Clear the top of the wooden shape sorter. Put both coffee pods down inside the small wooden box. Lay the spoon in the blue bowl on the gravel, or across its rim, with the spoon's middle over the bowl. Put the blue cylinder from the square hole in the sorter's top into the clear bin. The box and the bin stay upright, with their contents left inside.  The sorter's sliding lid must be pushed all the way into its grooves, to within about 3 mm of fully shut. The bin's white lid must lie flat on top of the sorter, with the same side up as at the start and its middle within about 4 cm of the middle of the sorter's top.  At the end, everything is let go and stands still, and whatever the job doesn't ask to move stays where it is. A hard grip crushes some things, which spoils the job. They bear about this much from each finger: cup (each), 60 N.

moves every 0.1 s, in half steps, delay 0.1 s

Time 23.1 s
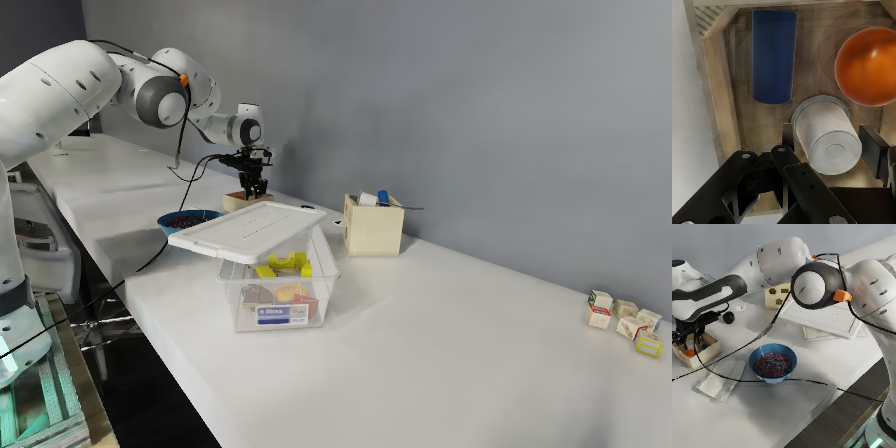C518 R425585557498599512421491561051e395493434

R522394479503496501500
R541404459504494500500
R556428444505490502500
R544464446504488503500
R544478444505486504509
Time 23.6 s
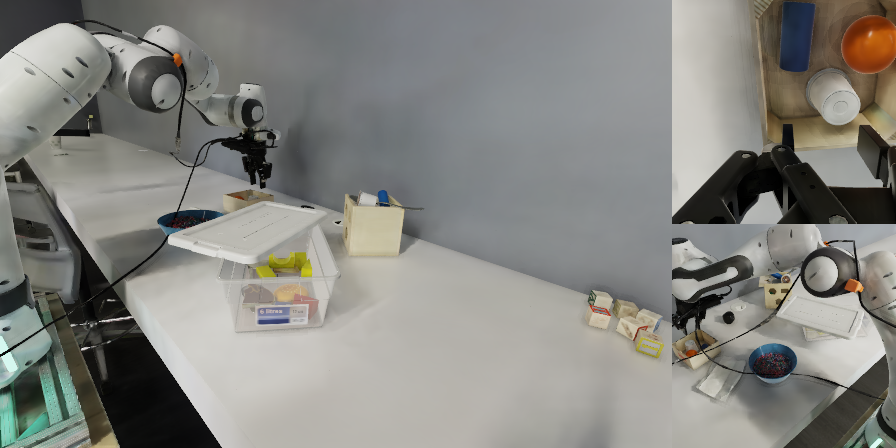C518 R430569554500599515420491560051e396486429

R543482445508486502509
R549480443510484501506
R540480453510486501500
R544476451510486501500
R547474449512486500500
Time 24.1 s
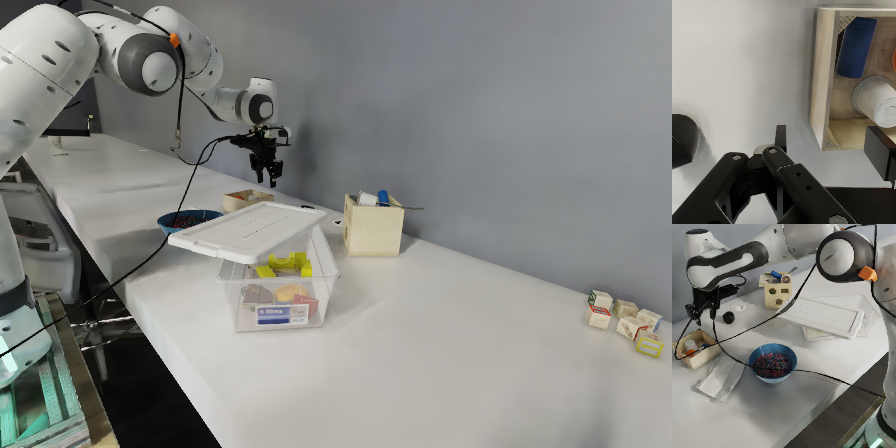C518 R441565542499599517417490555060e400479420

R554472445513484499500
R546476454512486500500
R547474453512486500500
R550472454513484499500
R555470451516484500500
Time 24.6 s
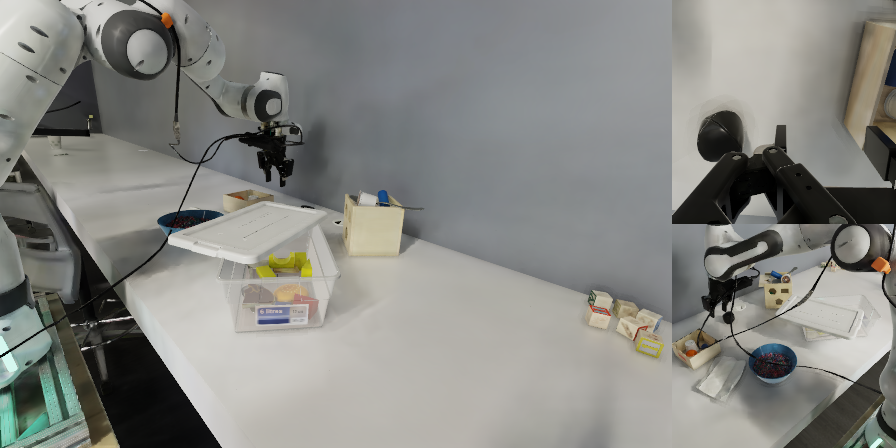C518 R451561531498598520414488549060e402473411

R547474461513486499500
R551472456513486499500
R554470457515484498500
R558468452515484498500
R552472462515486498500
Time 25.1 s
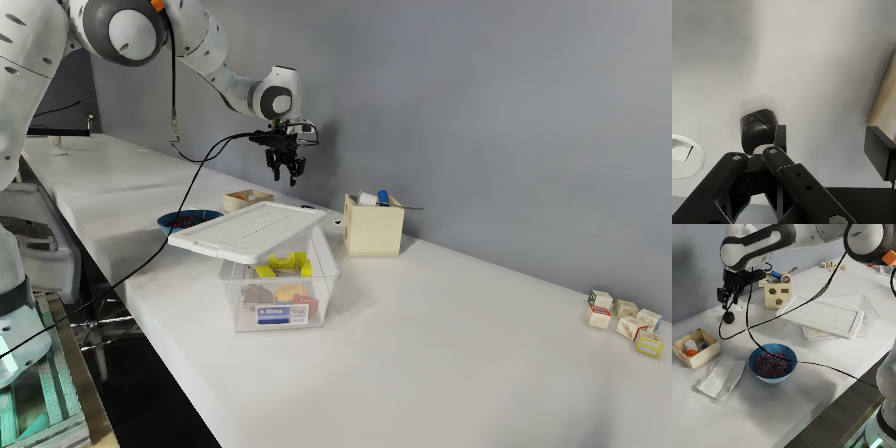C518 R461558520496597525411486542060e403469404

R554470461514486497500
R556468460515486498500
R562466455517484498500
R553470464514486497500
R557468462514486497500
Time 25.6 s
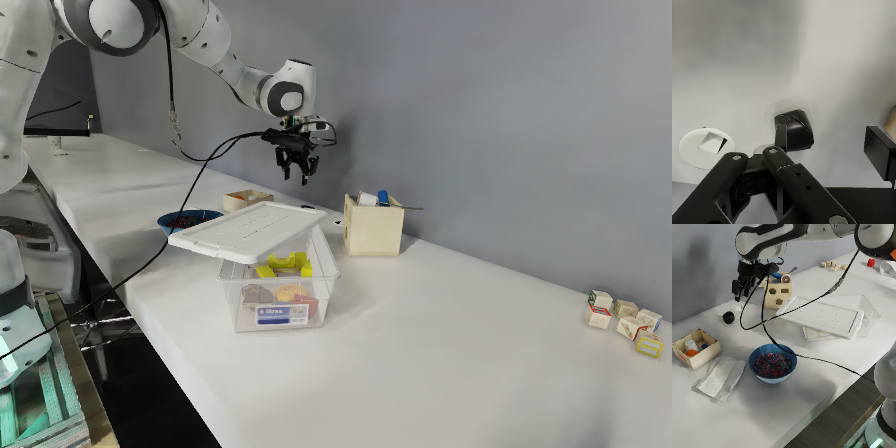C518 R472554510495596529408484536060e404467397

R558468461514486497500
R562464455515484498500
R554468461513486499500
R556466457513486499500
R558464456513484499500
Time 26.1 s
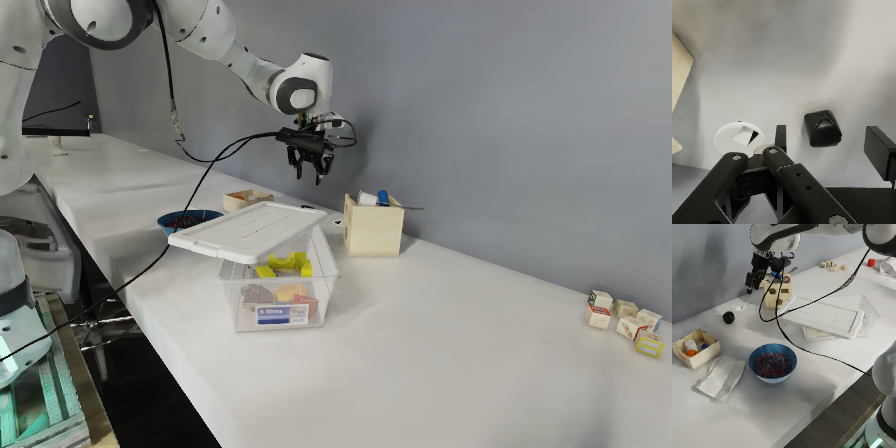C518 R482551500494594534406484529060e406466391

R563460452513482499500
R555462463513484499500
R559460463514484501500
R564462463516484500500
R573462458516482500500
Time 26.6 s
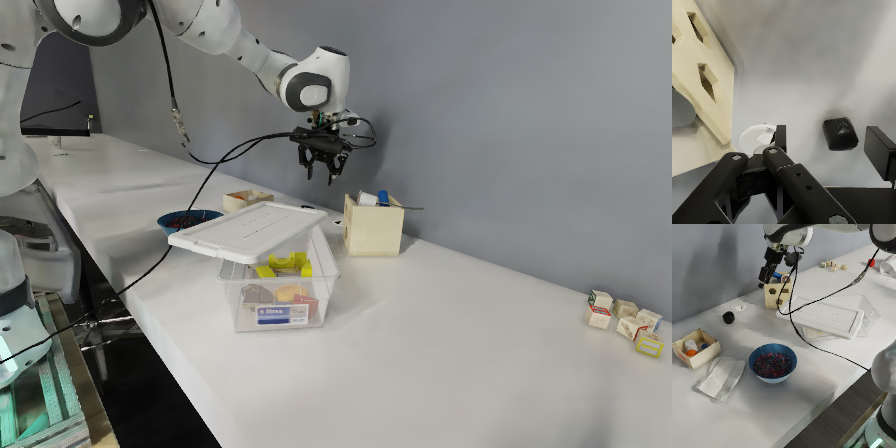C518 R491548489493593536404484522060e408466386

R565466469516486500500
R569470469517486502500
R574474468517484502500
R581474465517482502500
R572476474517486502500
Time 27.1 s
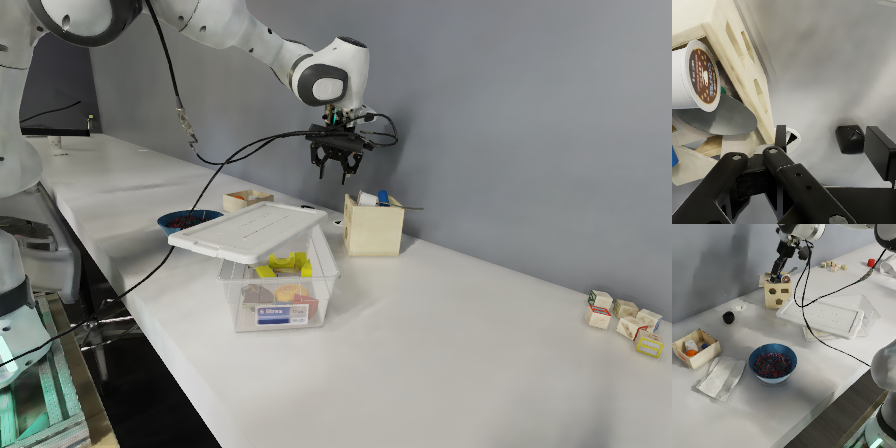C518 R501545478492592538403484516060e410467382

R578478471519486501500
R580480467519484501500
R584480463519484501500
R578482471519486501500
R574484473519488501500
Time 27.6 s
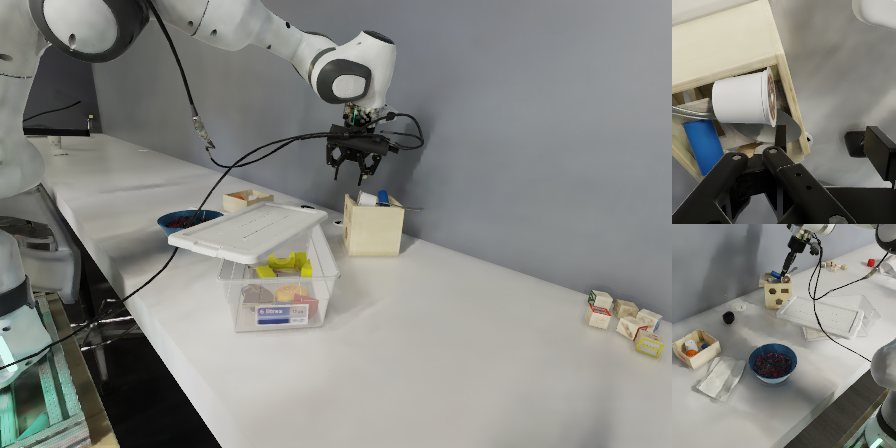C518 R511543468489590541402484509060e415471379

R568486478517488502500
R562486484516488500500
R559488486513490499500
R553490489513490499500
R549492489511492499500
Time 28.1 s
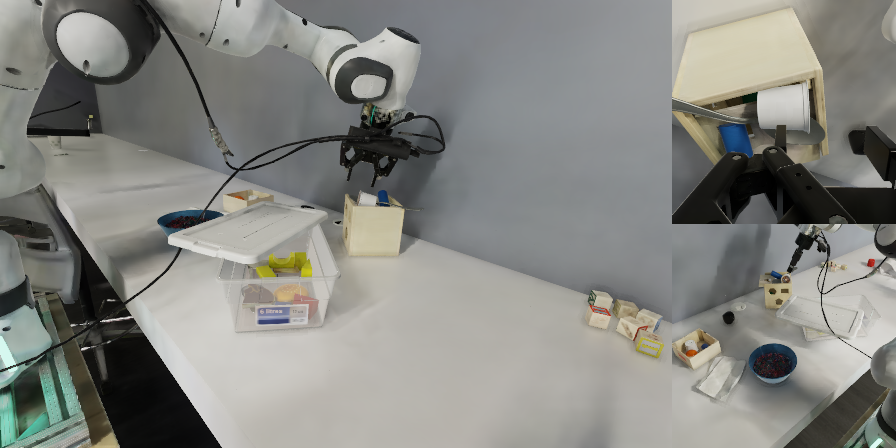C518 R518542462486588545402483505060e420476377

R544494489511492499500
R543496490510492497500
R542496488508492498500
R542496488508494498500
R540498489507494496500
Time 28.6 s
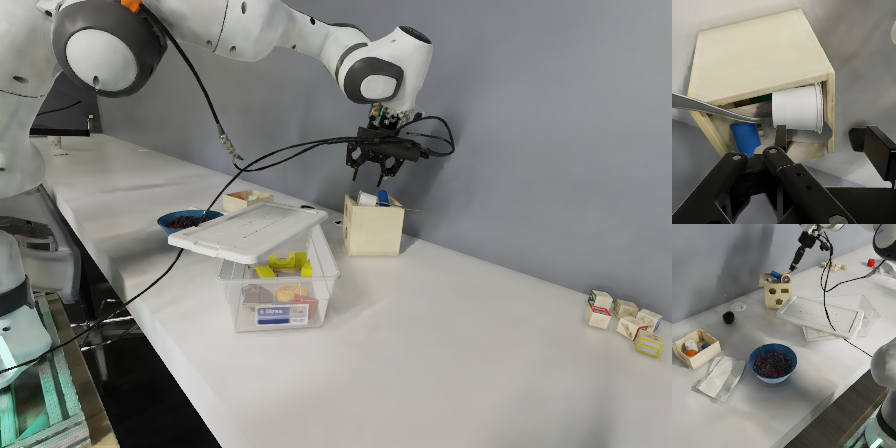C518 R522541460485587547402482502060e423480376

R536500494507494496500
R530500497505494497500
R528500496505494497500
R527500499505496497500
R527500499505496497500
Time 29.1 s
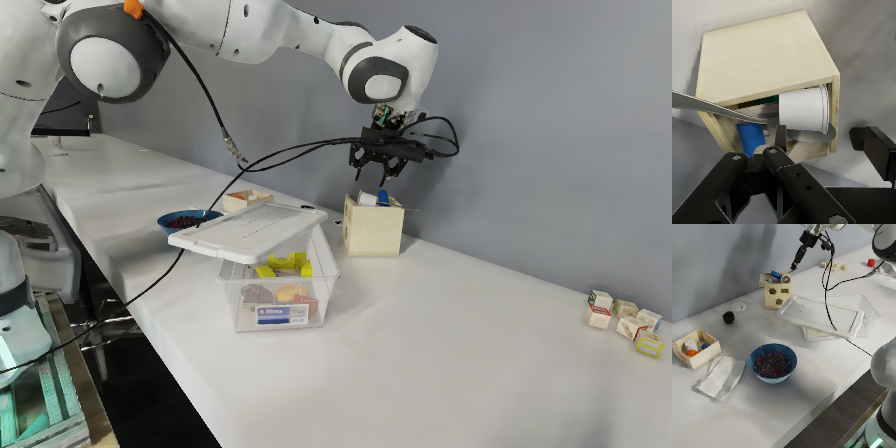C518 R523541459484587548402482501060e424481376

R526498502504498495500
R526492502
R522484499
R517480498
R509482495
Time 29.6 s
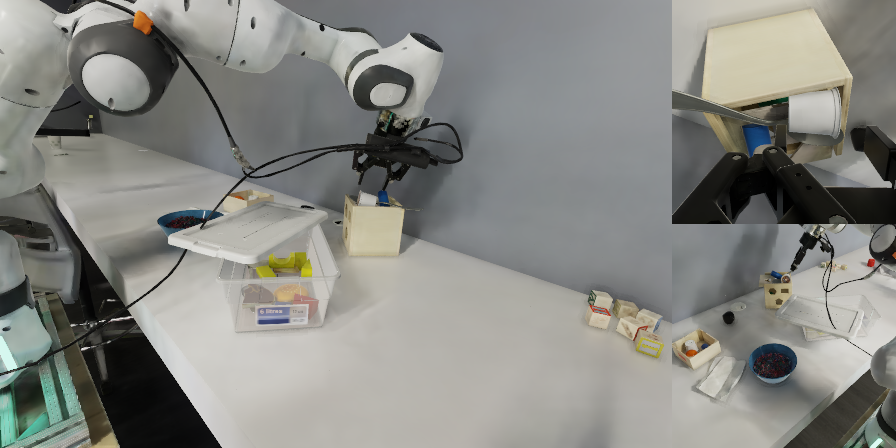C518 R525543459484586549402482499060e426484377

R503490496
R498498496
R496502497
R496502497
R496502497
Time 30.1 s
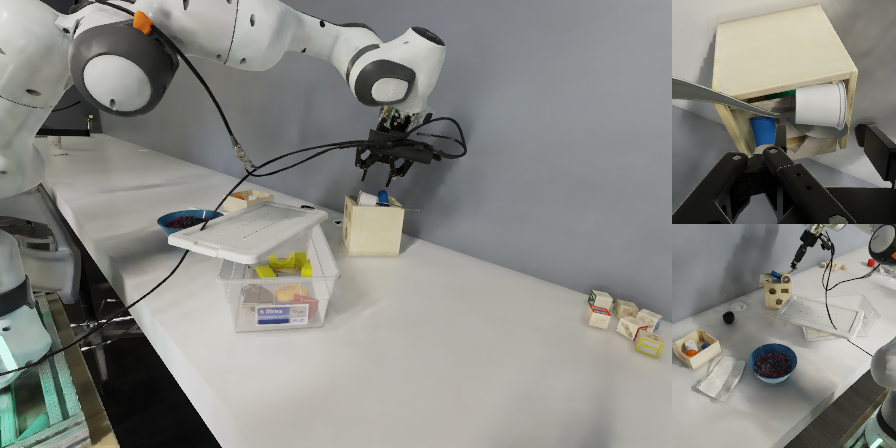C518 R527541459486586550401484499060e426484377

R496500497
R496500497
R496500497
R496500497
R496500497
R496500497
R496500497
R496500497
R496500497
R496500497
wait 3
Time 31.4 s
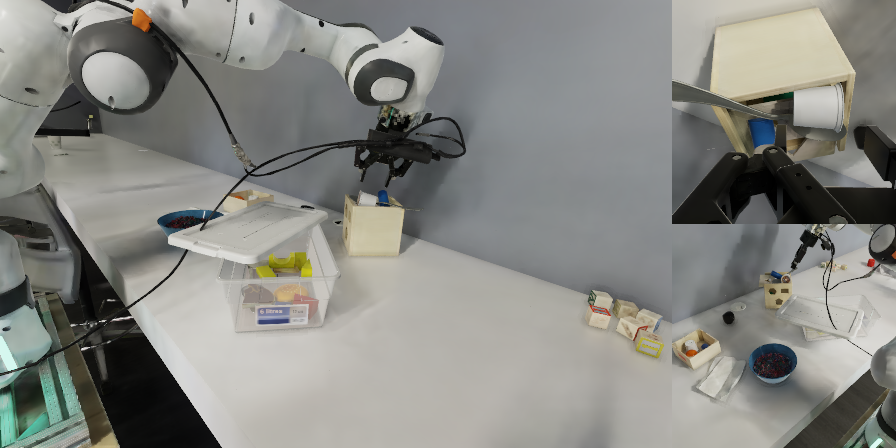C518 R526541459485586549401484499060e426484377

hold
hold
hold
R500498504
R500498504
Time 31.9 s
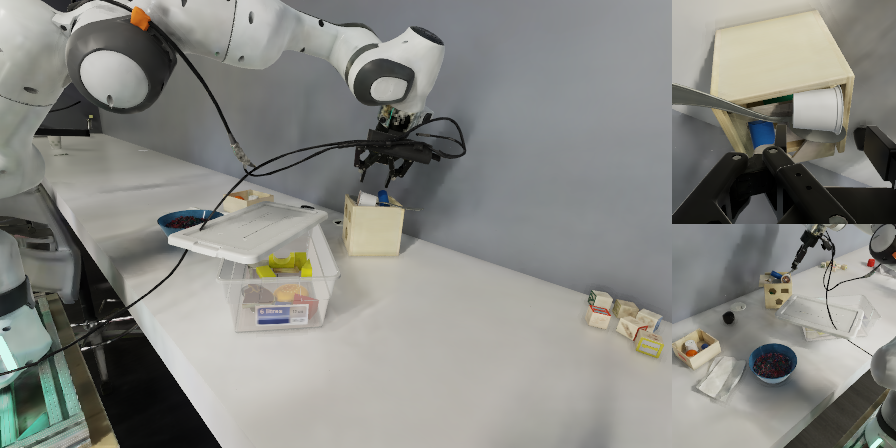C518 R526541458485586549401484499060e426484377

R500498504
R494520515504498503500
R491540521506498503500
R488552527507498505500
R493552529509498504500
R499538523510498501500
R504530523509500500500
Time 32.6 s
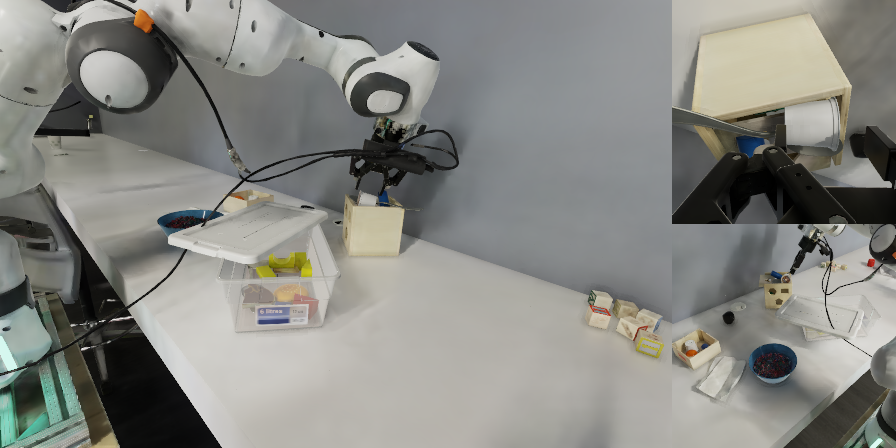C518 R523547460482586548402481499060e426484377

R506524524509500500500
R506522527509500500500
R506522527509498500500
R507522528508498498500
R509518525508500498500
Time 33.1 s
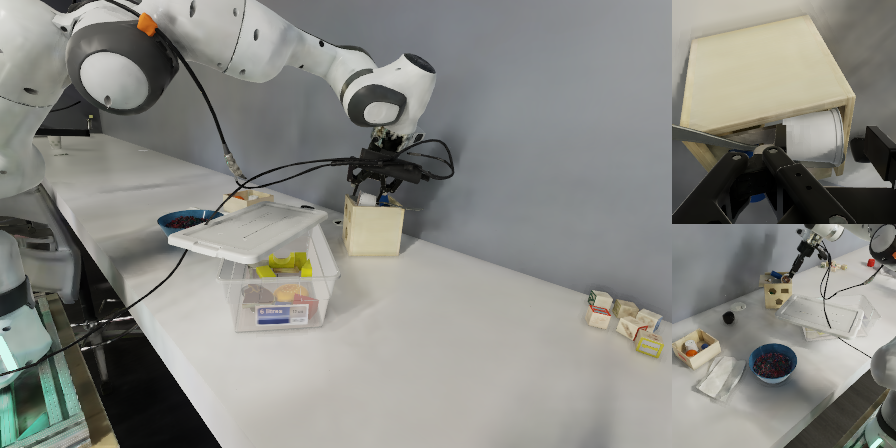C518 R522551461482585549402480499060e426484377

R510516526508500498500
R510518526508498498500
R510514526508498498500
R511512524508498498500
R513508523508498498500
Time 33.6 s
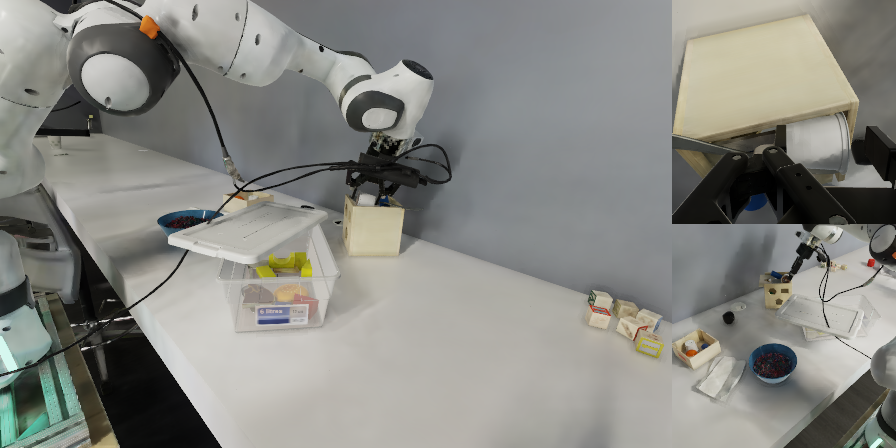C518 R521554463482585549402480499060e426484377

R512506521508500498500
R512506521508500498500
R512506521508500498500
R510504518506498499500
R509504511
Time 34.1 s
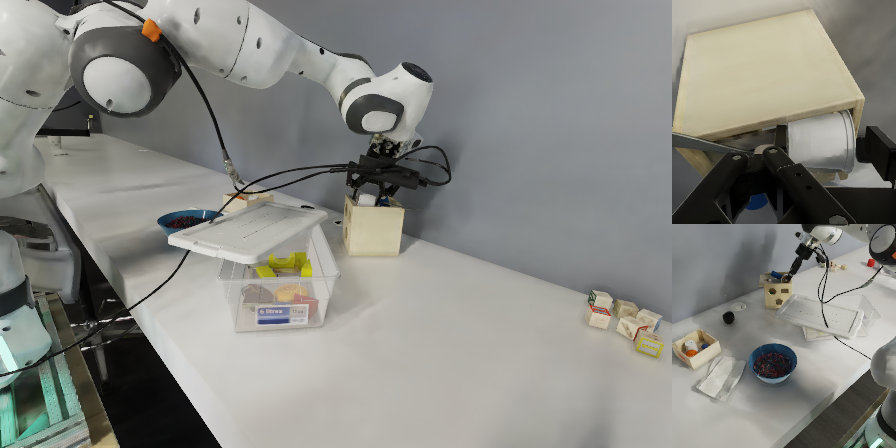C518 R522554464482585550402480499060e427485377

R508500507
R509496504
R508494502
R504494503
hold
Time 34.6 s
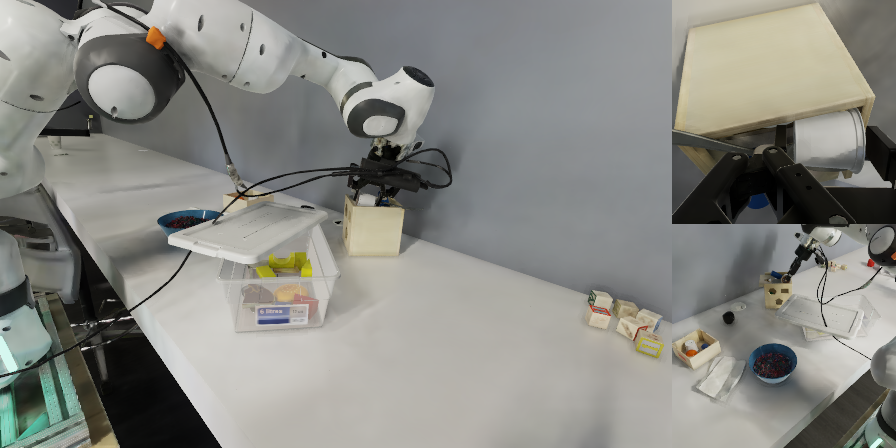C518 R523555465482584552402481498060e428487377

hold
R496500497
R495502496
R495502496
R495502496
R497500495
R498500496
hold
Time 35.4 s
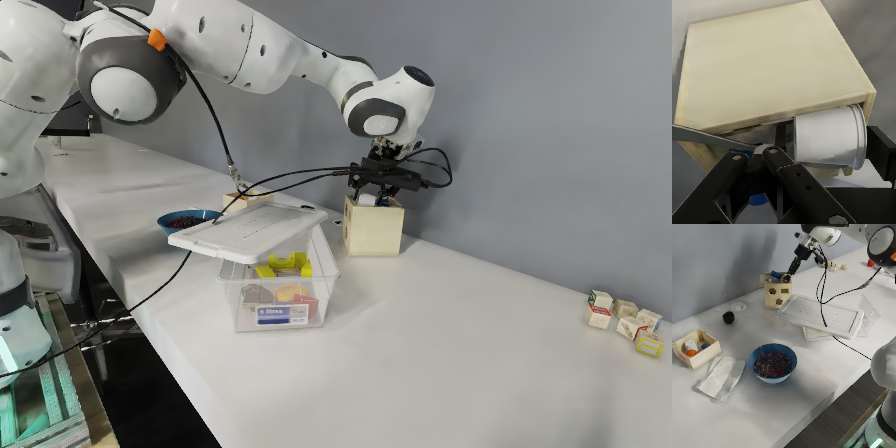C518 R523555466482584552402481497060e428487377

hold
hold
hold
R501502497499502498460
R501502497499502498460
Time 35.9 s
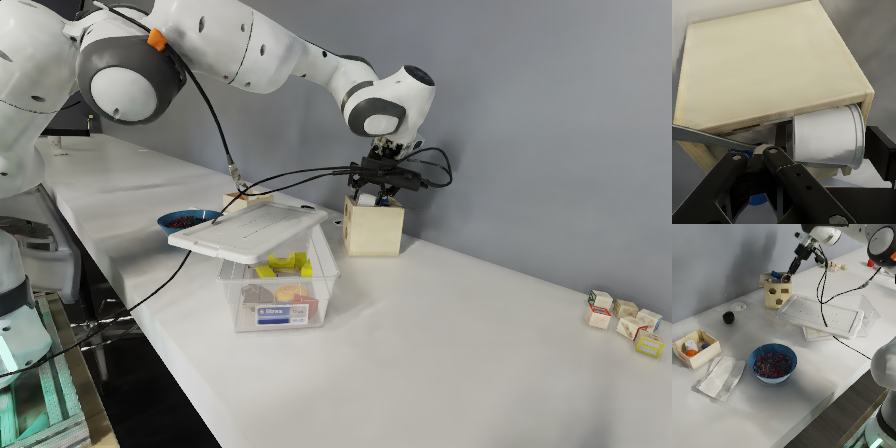C518 R523554466482584552402480497058e428487377

R501502497499502498460
R499500498499502498460
R499500498499500498460
R499502498499500498460
R499502498499500498460
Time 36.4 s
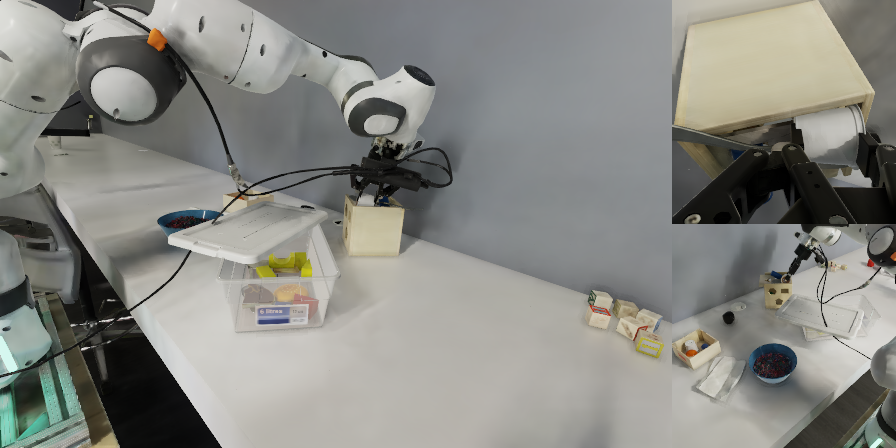C518 R523554465482584552402480497039e428487377

hold
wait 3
R497462506
R495422512498496496490
R472426532496490493490
R447440550493484492490
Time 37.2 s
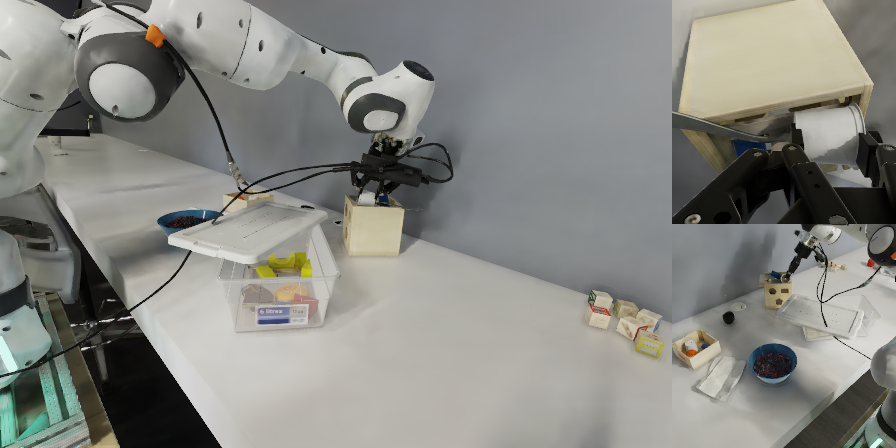C518 R523551466484584552402483497039e427486378

R427468563492480493490
R438490545491484496490
R437502544491484496490
R439506543492484493490
R432506551492482490490
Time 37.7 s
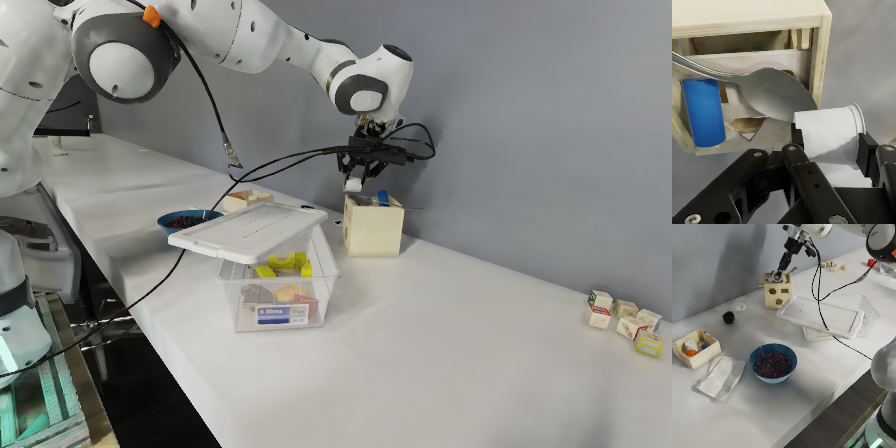C518 R513546476482586547402486488039e423480381

R447502541495486491490
R443500545494484489490
R441502546493482488490
R432504556492480486490
R446502543494484489490
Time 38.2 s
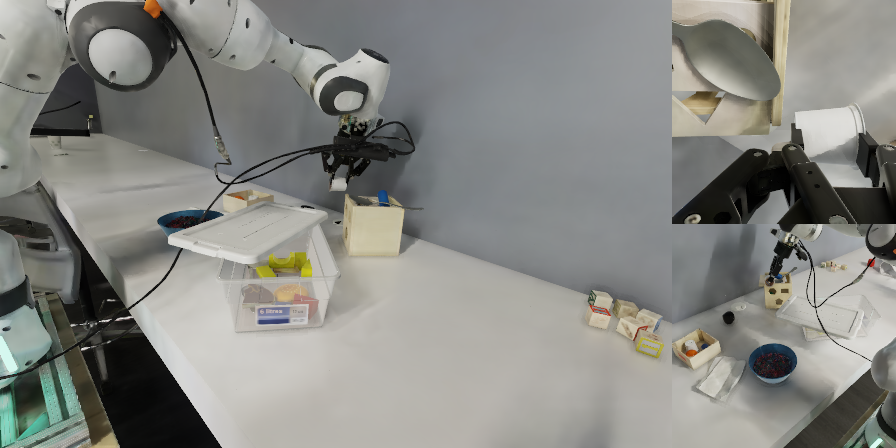C518 R503548485482589542403490480039e419477384

R444502547494484489490
R444504547494482489490
R437506555493480488490
R451502543496484489490
R446504548496484489490
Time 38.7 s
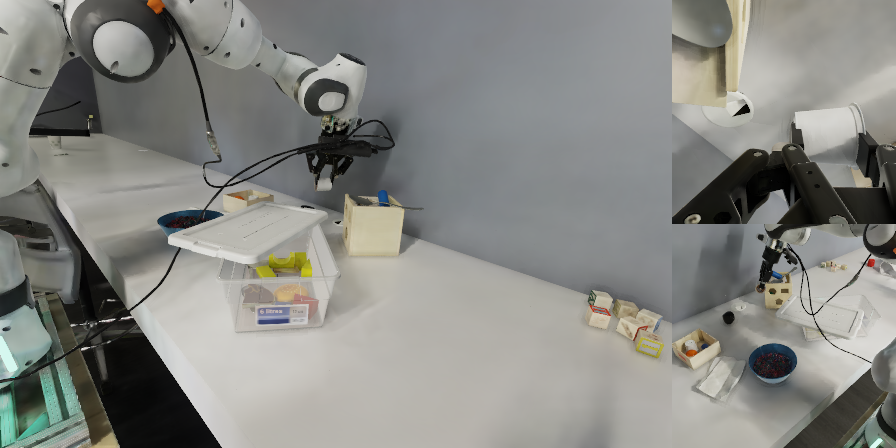C518 R492550494483591537405495470039e416474388

R445504549495482487490
R437508555493480488490
R450502546494484489490
R448502551494484489490
R447504552496484489490
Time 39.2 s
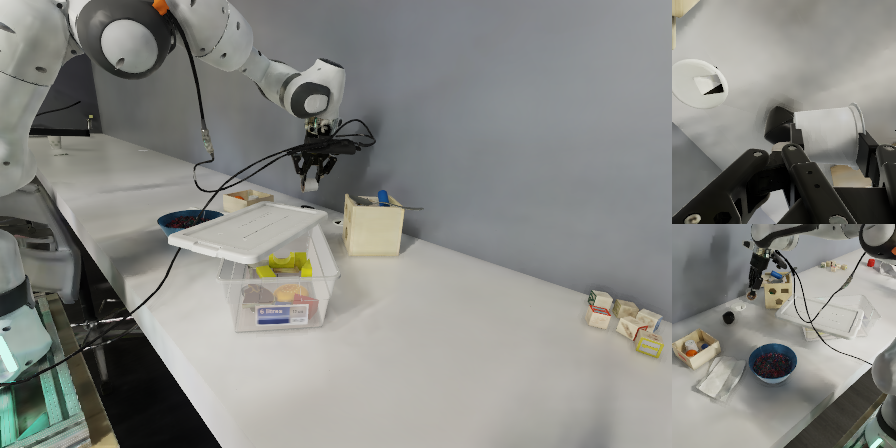C518 R481553503485594532408499460039e414473392

R440506561493482488490
R451502548495488491490
R448502551495488491490
R448504554496488489490
R442508561493484488490
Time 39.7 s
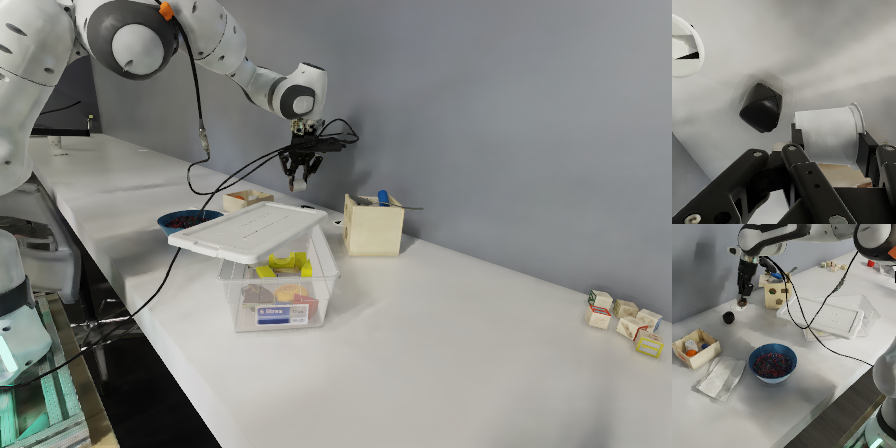C518 R471556512487595527413502451039e411473397

R455504550495488491490
R450504555495488491490
R450508559495488491490
R445512567494486489490
R458510557495490491490
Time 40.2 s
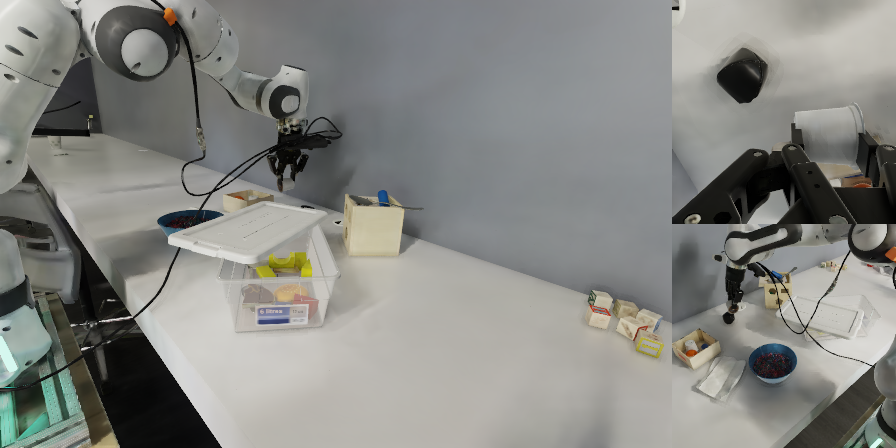C518 R460558520491597523419506442039e409473402

R457512563496490493490
R457512567498490492490
R451512577498490492490
R466508567499492494490
R462508571497492495490
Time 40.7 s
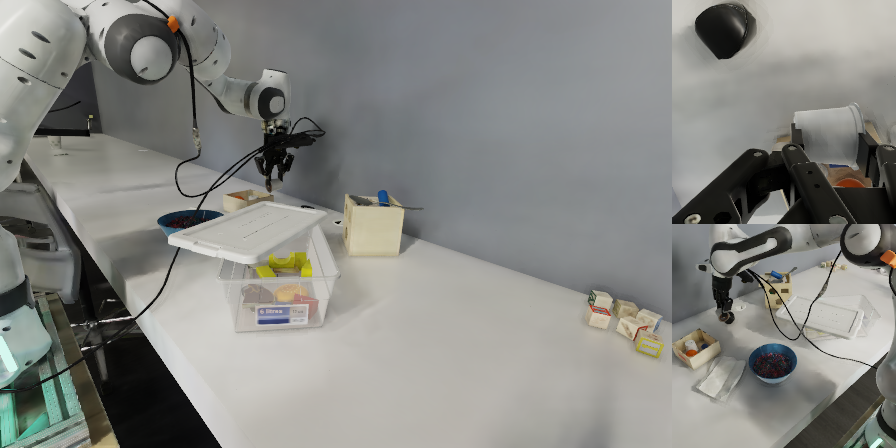C518 R449560528495598518425508434039e406474408

R459510575497492495490
R456512577497490495490
R462510564495492496490
R466510558494494497490
R474506548495496498490
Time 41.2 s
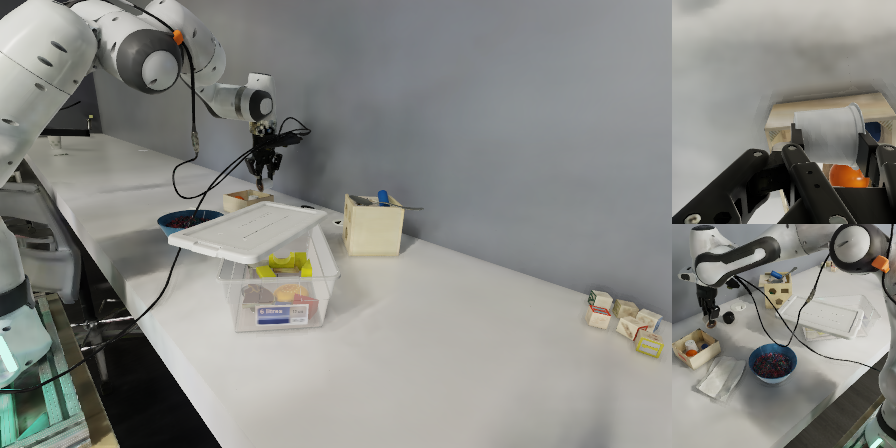C518 R439563539499598517431512428039e404477414

R479506546495498498490
R484504541495498498490
R486506537
R490504531496500500490
R491504530496500500490
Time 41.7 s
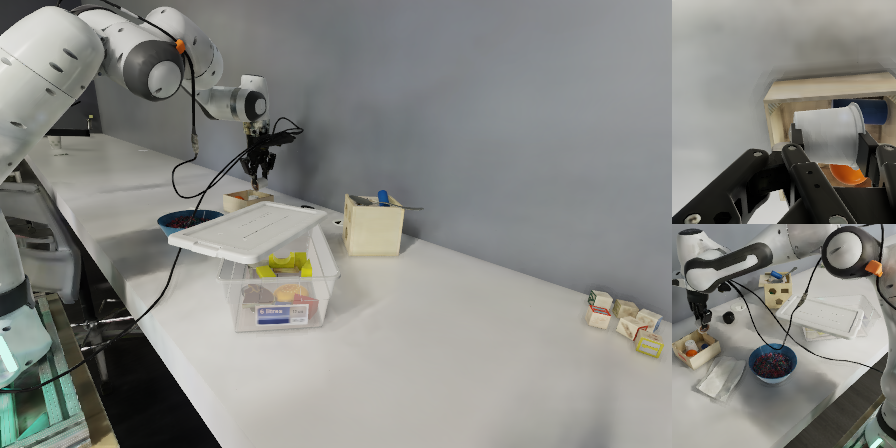C518 R434564544500599516435512425039e402479419

R494504526
R494504526494500501490
R493504524494500501490
R496504523
R501504518
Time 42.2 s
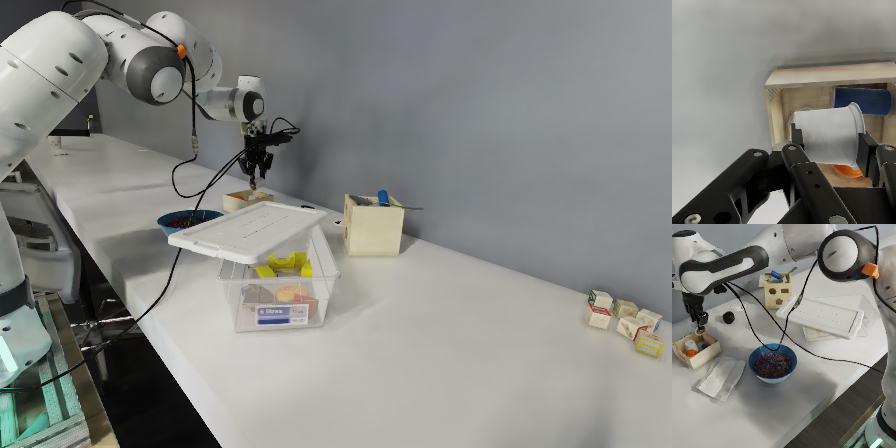C518 R431564547501599515437512424039e401481421

R504504516
R507502512
R507502512
R506502511
R507498512
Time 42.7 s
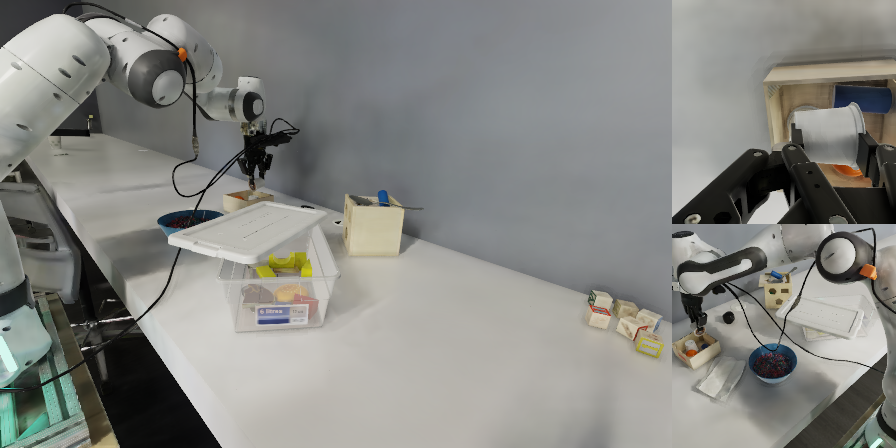C518 R430565547501599514437511423039e401482422

R510492515
R511486512
R511484508
R506488503
R503494501
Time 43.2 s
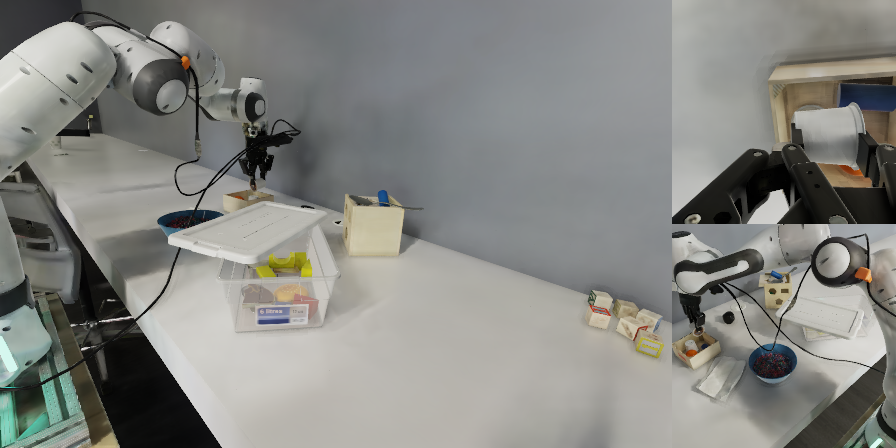C518 R431565549500599513436510424039e401485424

hold
R496502497
R496502497
R498502496
R498502496
R498502496
R498502496
R498502496
R498502496
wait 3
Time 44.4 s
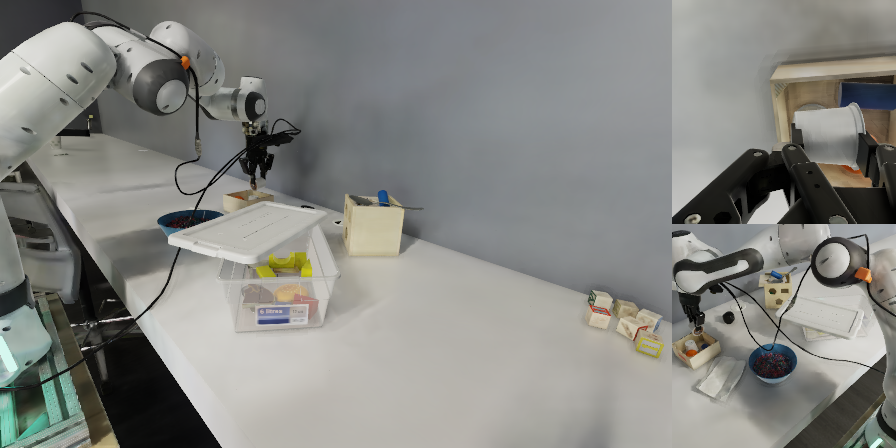C518 R431565549500599513436510424039e401485425

hold
R502496499
R496510502500494496490
R491524505498488492490
R491534505499488494490
R493540508500490496490
R498530513502494499490
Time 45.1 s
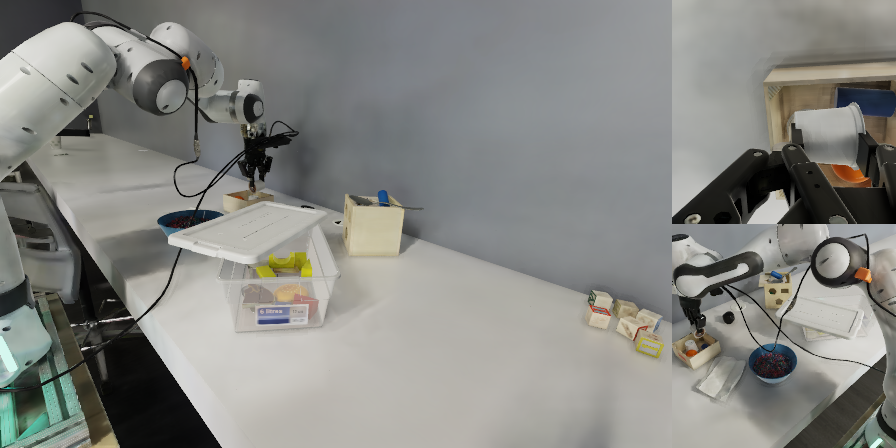C518 R430567548502599511438510422039e401485425

R505530513504496498490
R508526514504496500490
R506526515504496500490
R503520514504496500490
R503520514504496500490
